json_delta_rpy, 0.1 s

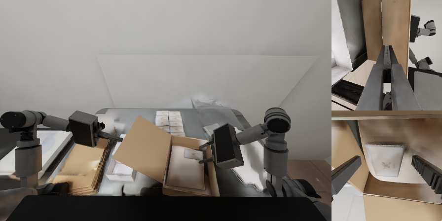R 417 -169 87, 16 50 -85, -97 22 -6, 68. L 424 198 189, -7 -94 -33, 0 -33 94, 0. Base. Head 0 40. Camera 140 1 590, 76 0 -64, 1 -100 0

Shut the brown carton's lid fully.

{"right": {"position": {"x": -1.9, "y": -0.6, "z": 0.4}, "rotation": {"roll": -0.2, "pitch": 0.4, "yaw": 0.2}}}
